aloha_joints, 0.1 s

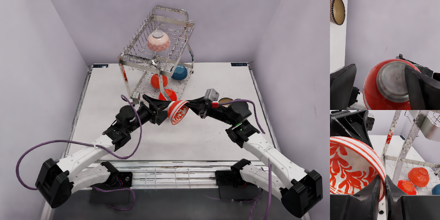R joints 30 52 39 22 -36 -11, 239 -58 325, 40 91 10, 87 -41 27, 6. L joints -40 59 35 18 8 -91, 243 22 281, 66 -74 -10, 9 -5 99, 70. Camera -173 18 949, 52 2 -86, -1 -100 -3
[-0.705, 1.026, 0.614, 0.312, 0.136, -1.584, 0.81, 0.526, 0.911, 0.673, 0.383, -0.627, -0.186, 0.07]

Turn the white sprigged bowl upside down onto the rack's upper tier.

[-0.712, 1.021, 0.634, 0.344, 0.150, -1.567, 0.82, 0.525, 0.914, 0.670, 0.386, -0.627, -0.183, 0.00]
